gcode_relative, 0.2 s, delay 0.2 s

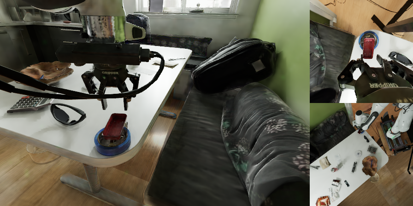R 464 -201 93, 0 -1 -100, -63 78 -1, 56. Camera 263 -508 317, 66 55 -51, 65 -76 3

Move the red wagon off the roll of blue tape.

G91 G1 X0.4 Y-0.5 Z-9.5 A0.0 B-0.2 C0.0 S72.4
